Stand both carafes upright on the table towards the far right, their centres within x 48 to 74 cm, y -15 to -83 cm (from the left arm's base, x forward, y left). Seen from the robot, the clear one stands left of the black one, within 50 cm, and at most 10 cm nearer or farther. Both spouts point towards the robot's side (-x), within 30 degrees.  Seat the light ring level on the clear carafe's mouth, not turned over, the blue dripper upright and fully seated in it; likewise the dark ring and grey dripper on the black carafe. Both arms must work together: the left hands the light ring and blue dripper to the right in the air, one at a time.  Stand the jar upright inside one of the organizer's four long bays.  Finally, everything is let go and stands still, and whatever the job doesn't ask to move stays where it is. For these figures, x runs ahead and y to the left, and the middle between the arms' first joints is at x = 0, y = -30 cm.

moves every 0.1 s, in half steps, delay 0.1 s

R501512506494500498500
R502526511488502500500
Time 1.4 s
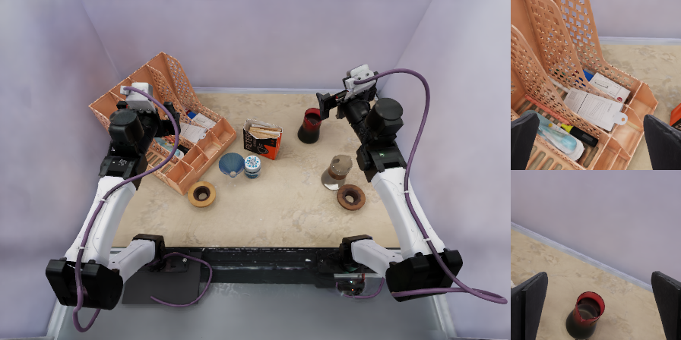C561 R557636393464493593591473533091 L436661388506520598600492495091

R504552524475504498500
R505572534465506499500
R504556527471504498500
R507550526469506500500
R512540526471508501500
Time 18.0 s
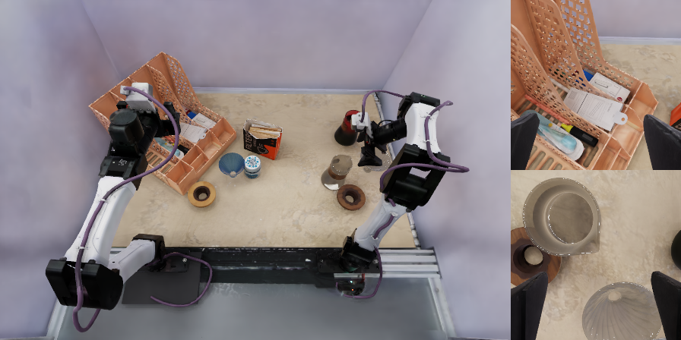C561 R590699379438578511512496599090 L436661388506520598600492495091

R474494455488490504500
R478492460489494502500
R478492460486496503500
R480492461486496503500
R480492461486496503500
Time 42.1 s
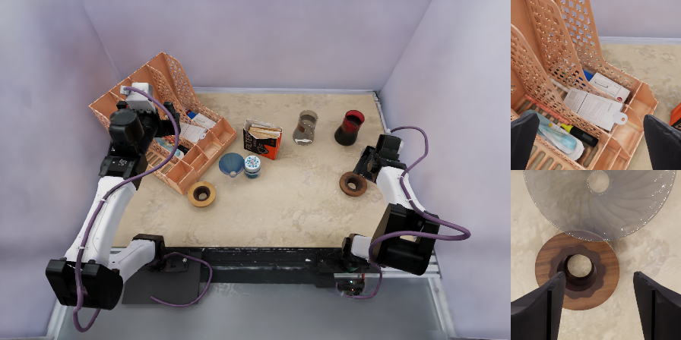C561 R606717367529581551586501449059 L436661388506520598600492495091

R502506494
R502506494
hold
hold
hold
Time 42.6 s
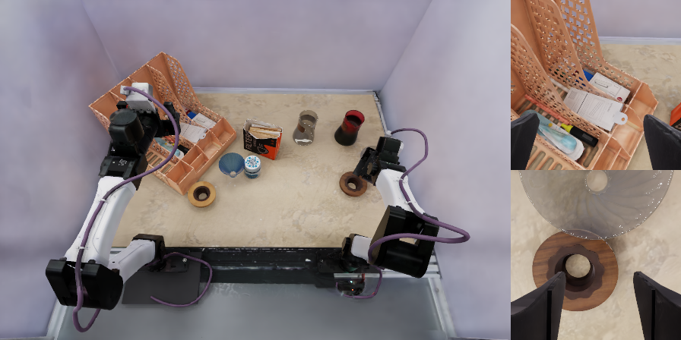C561 R606718367530580552586501449059 L436661388506520598600492495091

hold
hold
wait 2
R500524500
R502550501
R502566504
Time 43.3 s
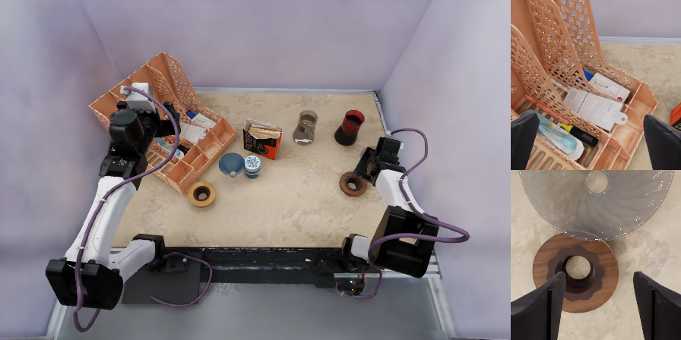C561 R606719367530580553586502449059 L436661388506520598600492495091

R505570508
R506560513
R505550518
R505532518
R504516517
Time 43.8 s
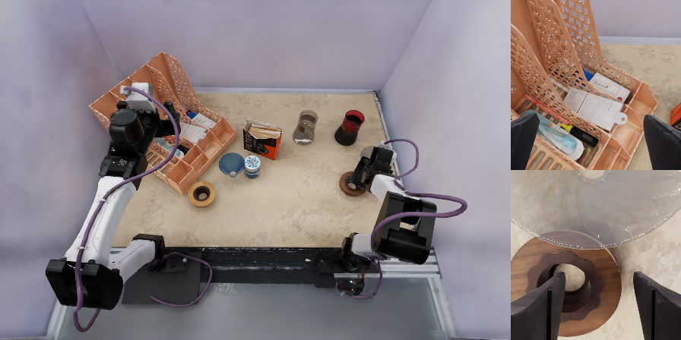C561 R606732366529581551586501449059 L436661388506520598600492495091

R503504514
R501502510
R500506504
R499506502
R499506502
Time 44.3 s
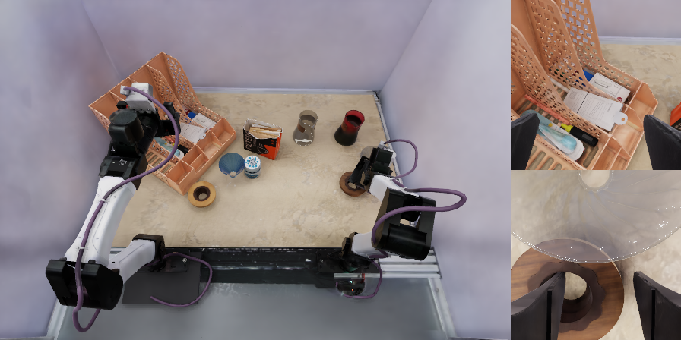C561 R606732367530579553586502449059 L436661388506520598600492495091

R500506500
R500504500497502501460
R499500502497502501460
R499498502500502500464
R502496501500502500483
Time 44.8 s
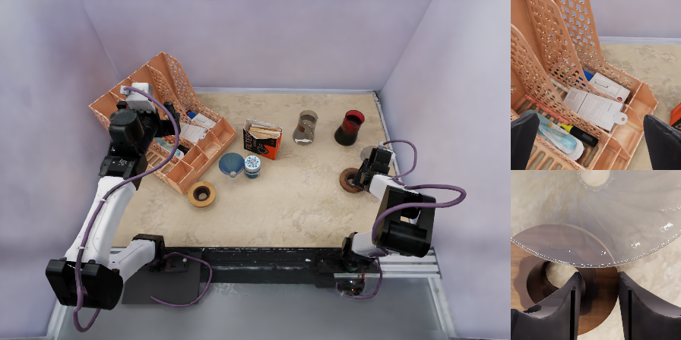C561 R606733367530580552586502449031 L436661388506520598600492495091

R503496499498502499483
R503496499498502499483
R490478494
R481460485
R463430479
R451402481
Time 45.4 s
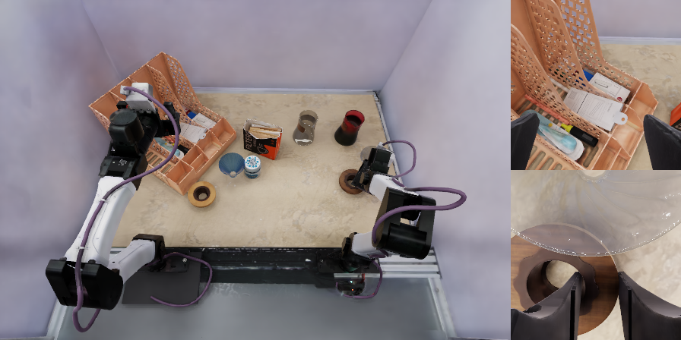C561 R605732365530582550586500448031 L436661388506520598600492495091

R454384513507500500490
R460386536506500499490
R470396559500500500490
R472402570498500499490
R472404577498498499490
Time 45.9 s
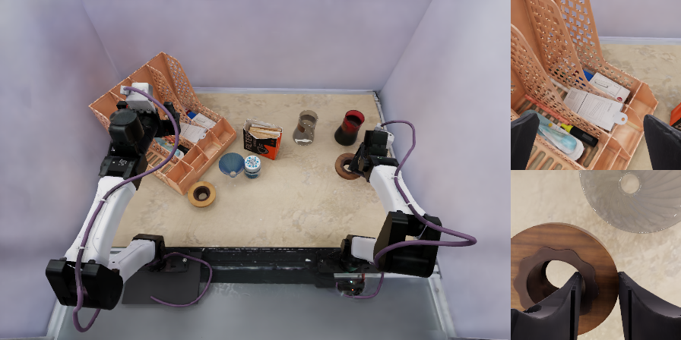C561 R597711373529578555588502452031 L436661388506520598600492495091

R473402580
R480404587501498498490
R488408594501496498490
R505434589
R518454580498496499490
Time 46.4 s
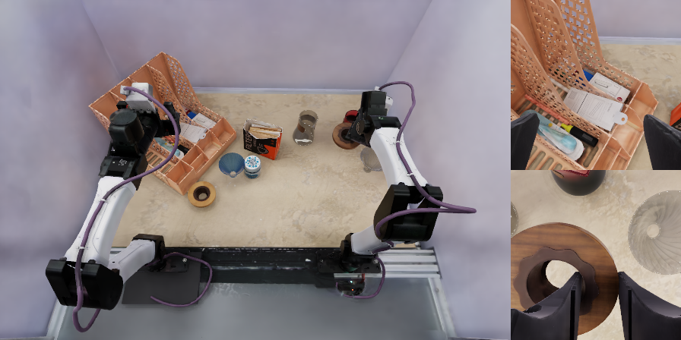C561 R593693392527577558589503454031 L436661388506520598600492495091

R525470573498494499490
R534482569499492497490
R546486574501492498490
R547490575503490499490
R531490555503490499490
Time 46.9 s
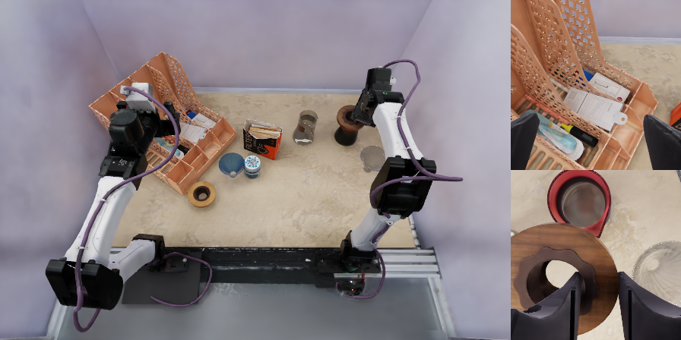C561 R599689408528578557589501455031 L436661388506520598600492495091

R527490548504490500490
R521488542504490500490
R524484548507490500490
R525486547507492500490
R522490536504494500490
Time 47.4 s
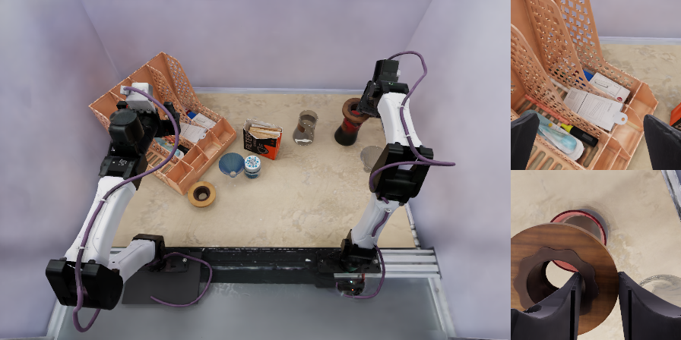C561 R605690417526578557590501457031 L436661388506520598600492495091

R514486530506494502490
R508486524506494502490
R506490520506494502490
R506494520506494499490
R509496523507494500490
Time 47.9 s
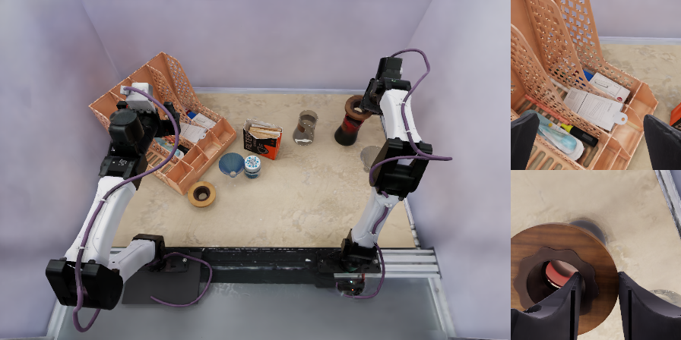C561 R608692420525578558591501458031 L436661388506520598600492495091

R510494525507494500490
R508488524509496501490
R507482523510496499490
R503478521512496500490
R502474520512496500490
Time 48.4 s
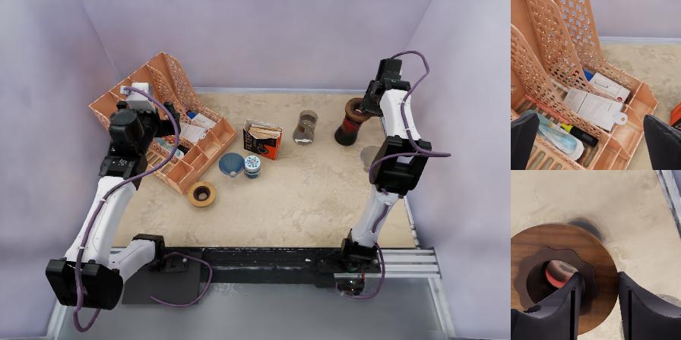C561 R609695421525579556591500459031 L436661388506520598600492495091

R502474520512496500490
R502474520513496499490
R503476518510496499490
R501484513508498498490
R500488507
